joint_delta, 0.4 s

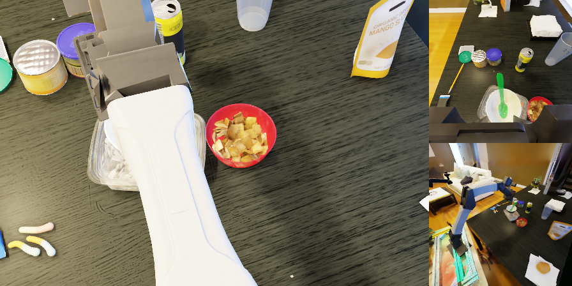R joints -9 129 126 -41 -4 -4, 575 -78 238, 72 -4 -69, -6 -100 0, 47. Camera 147 -3 788, 49 -22 -84, -42 -91 0

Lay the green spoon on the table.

R497522506494495493499
